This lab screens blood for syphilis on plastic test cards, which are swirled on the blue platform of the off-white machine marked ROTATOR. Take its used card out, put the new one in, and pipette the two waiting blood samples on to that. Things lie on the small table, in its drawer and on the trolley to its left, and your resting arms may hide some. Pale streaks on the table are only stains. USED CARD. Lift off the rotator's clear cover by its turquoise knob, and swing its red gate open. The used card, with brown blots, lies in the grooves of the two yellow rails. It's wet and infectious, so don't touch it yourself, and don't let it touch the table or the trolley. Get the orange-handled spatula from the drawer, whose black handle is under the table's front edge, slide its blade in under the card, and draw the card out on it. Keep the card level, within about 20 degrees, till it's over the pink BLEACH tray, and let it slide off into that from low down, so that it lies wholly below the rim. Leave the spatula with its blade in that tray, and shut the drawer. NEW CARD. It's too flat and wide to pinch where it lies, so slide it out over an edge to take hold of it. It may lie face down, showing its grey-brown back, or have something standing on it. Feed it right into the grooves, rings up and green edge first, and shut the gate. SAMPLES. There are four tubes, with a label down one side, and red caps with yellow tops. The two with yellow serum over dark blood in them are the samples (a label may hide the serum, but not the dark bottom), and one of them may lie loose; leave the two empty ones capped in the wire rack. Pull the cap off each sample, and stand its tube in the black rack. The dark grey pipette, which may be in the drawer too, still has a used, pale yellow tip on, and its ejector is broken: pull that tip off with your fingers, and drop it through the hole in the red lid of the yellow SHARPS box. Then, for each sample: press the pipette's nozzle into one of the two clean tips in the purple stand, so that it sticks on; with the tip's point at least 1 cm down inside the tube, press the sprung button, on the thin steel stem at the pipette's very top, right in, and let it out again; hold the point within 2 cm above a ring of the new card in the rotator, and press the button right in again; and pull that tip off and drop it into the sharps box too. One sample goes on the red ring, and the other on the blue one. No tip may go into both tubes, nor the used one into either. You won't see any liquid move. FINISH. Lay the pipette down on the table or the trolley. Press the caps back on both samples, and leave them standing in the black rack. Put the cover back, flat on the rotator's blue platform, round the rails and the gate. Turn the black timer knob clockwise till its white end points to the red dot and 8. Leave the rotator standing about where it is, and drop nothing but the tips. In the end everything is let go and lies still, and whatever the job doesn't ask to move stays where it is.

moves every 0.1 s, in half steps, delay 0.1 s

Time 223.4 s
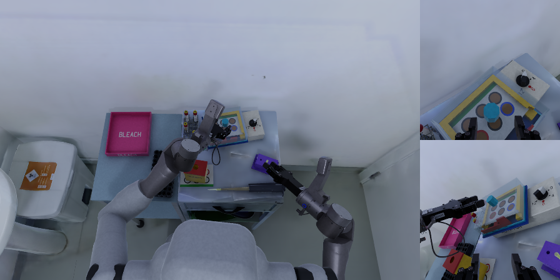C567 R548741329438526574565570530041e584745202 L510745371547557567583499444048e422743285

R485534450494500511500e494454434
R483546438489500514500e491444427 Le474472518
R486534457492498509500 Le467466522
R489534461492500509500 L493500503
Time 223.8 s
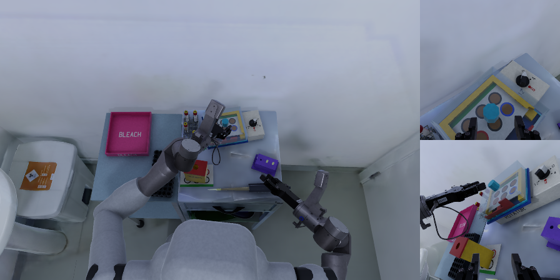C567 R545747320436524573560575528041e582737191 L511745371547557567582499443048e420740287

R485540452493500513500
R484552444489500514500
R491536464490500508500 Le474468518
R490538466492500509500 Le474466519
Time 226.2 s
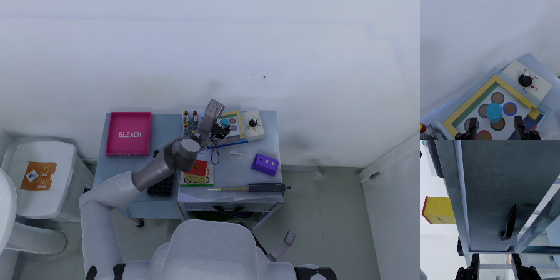C567 R528802288441504580506600500041e564736184 L510746372546557568583500444048e412730293

R490514510e516512513 Le495488505
R486514512500500502500
R487510516
R488508512499502504500
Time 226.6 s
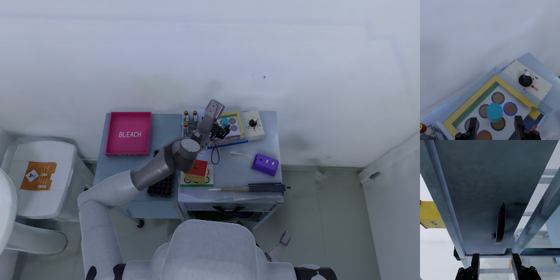C567 R526805290442503582503600499041e564739186 L510745372546557568583500444048e411729293

R490508512
R490508510e514508511
R492506511500502502500e516508511
R490508508
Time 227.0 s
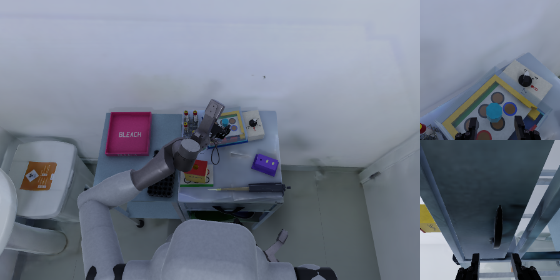C567 R524806293444502583501600499041e564741188 L510746372547557568583500444048e411729293

R493506505
R497502504
hold
hold
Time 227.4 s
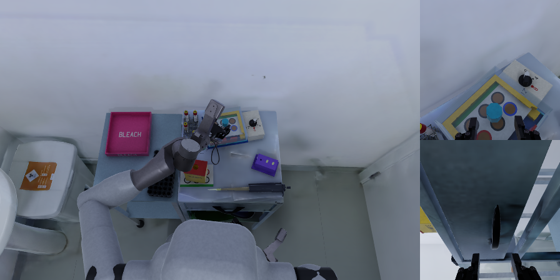C567 R523807294444502583501600499041e564742190 L510746372546557568583500444048e411729293

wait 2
R487502516 L508516512
R473502534 L516532525
R467498543 L521540528
R467498543 L523538529
R481500525502502500460e505512517 L515522517500502502460
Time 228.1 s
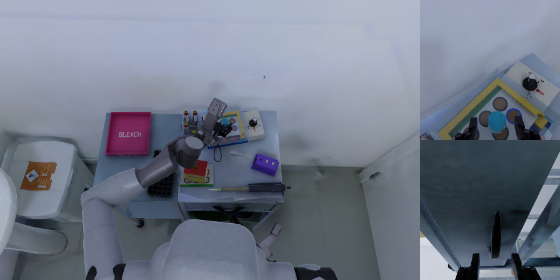C567 R518808300444502583501600498041e562745192 L513751377546557568583500444048e414729294

R494498509502502502460e511504508 L505508505500502502460
R498502498498498500474 L502498500500500500465
R500500500500498500490 L500498500500500500477
R500500500500498500490 L502498500500500500477
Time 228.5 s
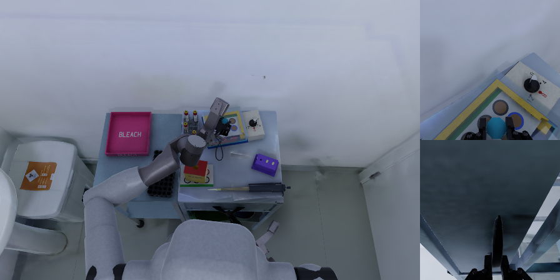C567 R516808302445501583501600499011e563746194 L514754378546557567582500443024e415729295

R500500500500498500490 L502498498500500500477
hold
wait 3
R500500469
R499500439
